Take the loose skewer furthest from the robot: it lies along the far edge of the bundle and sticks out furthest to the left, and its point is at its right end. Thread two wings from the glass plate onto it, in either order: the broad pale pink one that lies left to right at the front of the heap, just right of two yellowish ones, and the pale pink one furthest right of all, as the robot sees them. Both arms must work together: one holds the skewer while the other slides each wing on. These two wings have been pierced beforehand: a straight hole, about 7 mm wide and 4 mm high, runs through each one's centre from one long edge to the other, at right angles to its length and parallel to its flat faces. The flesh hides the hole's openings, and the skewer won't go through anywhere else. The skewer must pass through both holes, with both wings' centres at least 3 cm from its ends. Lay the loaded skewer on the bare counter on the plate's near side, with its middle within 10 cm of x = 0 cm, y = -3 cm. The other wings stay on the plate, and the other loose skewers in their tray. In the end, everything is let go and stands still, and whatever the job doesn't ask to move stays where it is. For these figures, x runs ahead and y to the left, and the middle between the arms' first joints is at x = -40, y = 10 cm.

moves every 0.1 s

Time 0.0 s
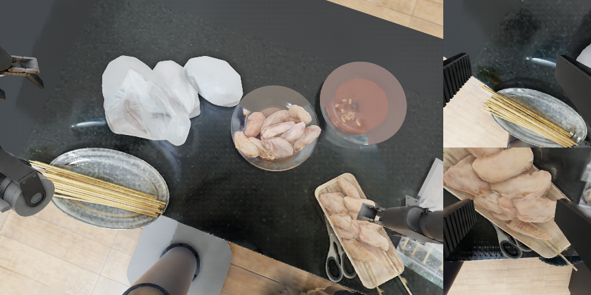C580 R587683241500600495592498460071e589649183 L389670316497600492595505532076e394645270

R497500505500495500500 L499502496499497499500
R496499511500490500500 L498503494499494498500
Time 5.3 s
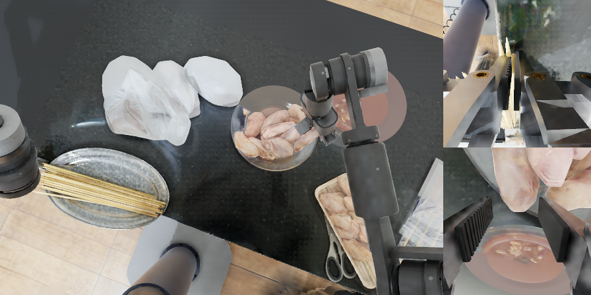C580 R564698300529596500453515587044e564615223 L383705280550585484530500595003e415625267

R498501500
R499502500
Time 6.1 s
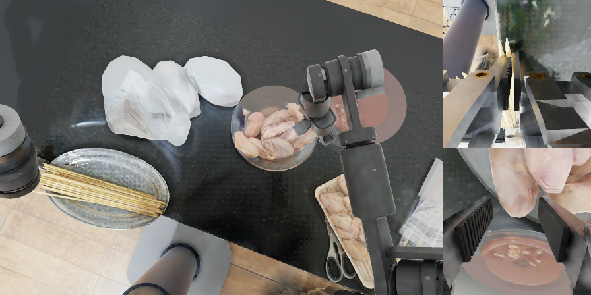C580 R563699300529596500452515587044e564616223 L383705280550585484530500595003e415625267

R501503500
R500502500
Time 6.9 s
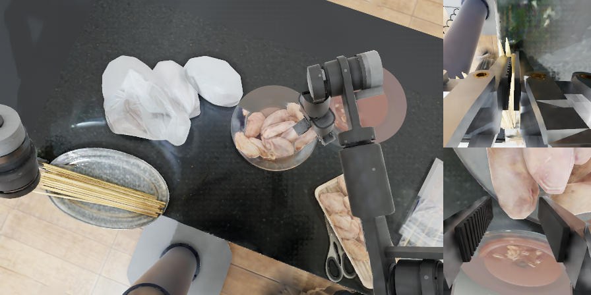C580 R563700300529596500453514587044e563616223 L383705280550585484530500595003e415625267

R500498500
hold
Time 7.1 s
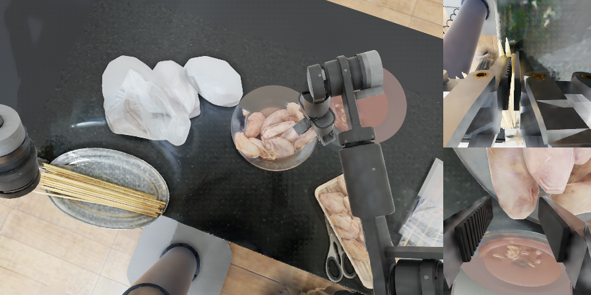C580 R563700300529596500453514587044e563616223 L383705280550585484530500595003e415625267

R500498500500500500474
R500497500500500500474
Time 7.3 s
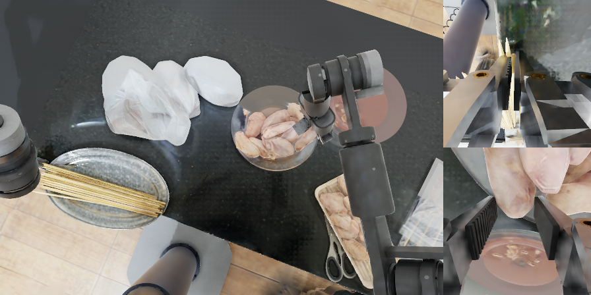C580 R563700301529596500453514587033e563616223 L383705280550585484530500595003e415625267

R500497500500500500483
R500498500500500500488
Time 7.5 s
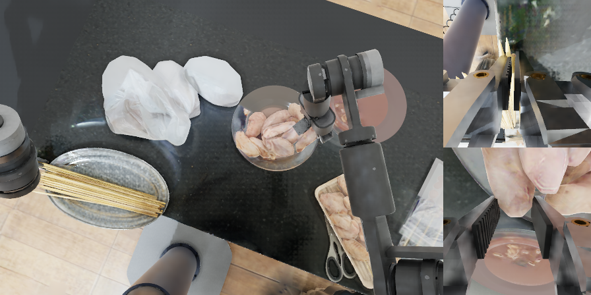C580 R563700300529596500453514587031e563616223 L383705280550585484530500595003e415625267

R501499500500500500488
R501499500501500500488
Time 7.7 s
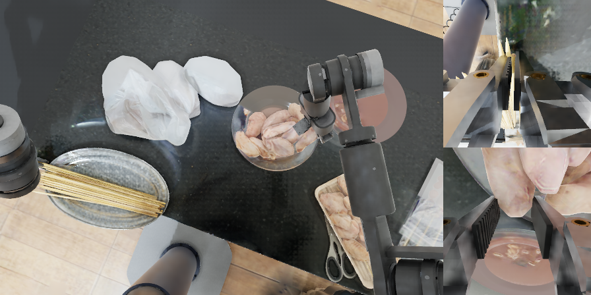C580 R563699300529596500452514587031e563616223 L383705280550585484530500595003e415625267

R501494500
R501490501
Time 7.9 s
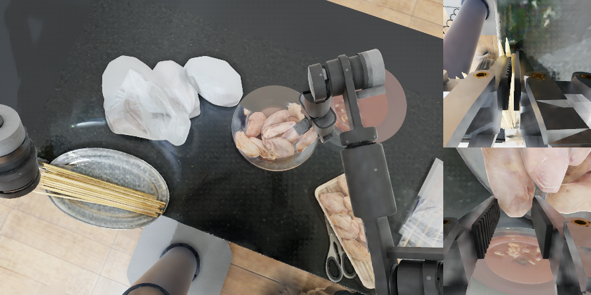C580 R564698300529596500452514587031e564616223 L383705280550585484530500595003e415625267

R500485501500501500490
R500480501
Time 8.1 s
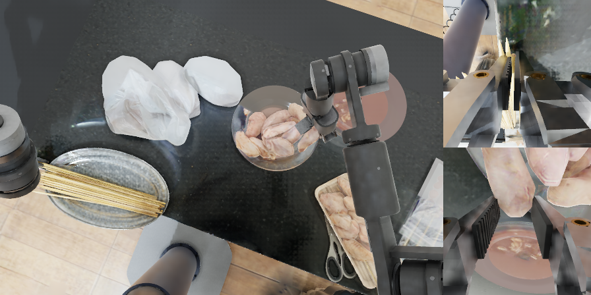C580 R564695300530596499453515587031e564614224 L383705280550585484530500595003e415625267

R500476501
R500474501
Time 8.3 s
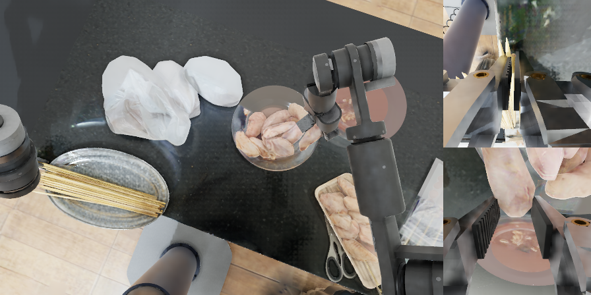C580 R564690300530596499453515587031e565612224 L383705280550585484530500595003e415625267

R500484501
R500495501
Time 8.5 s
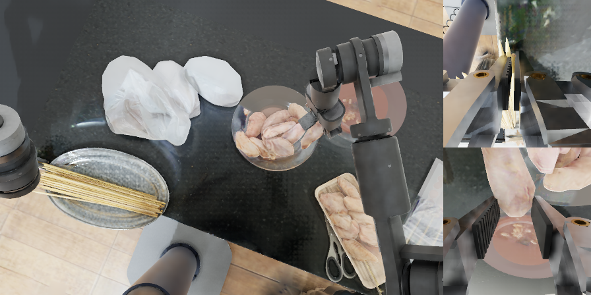C580 R564687300530596500453515587031e565611225 L383705280550585484530500595003e415625267

hold
hold
L501494501499500500497
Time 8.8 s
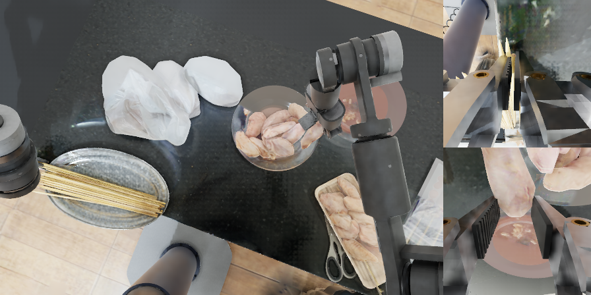C580 R564687300530596500453515587031e565611225 L383705280550585484530500595003e415625267

L501489503498500500497
L501479505496500501497
